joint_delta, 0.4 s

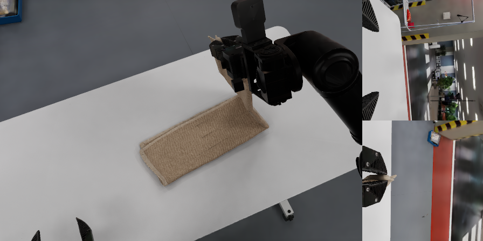R joints -62 -41 27 -104 -118 61 -81, 611 -227 399, 81 -3 -59, -1 -100 4, 10. L joints 28 0 12 -114 2 -5 -12, 442 289 120, 99 -3 -10, -4 -100 -6, 95. Camera 158 55 1064, 41 -16 -90, -38 -93 0

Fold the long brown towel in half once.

R497538594470547415486490
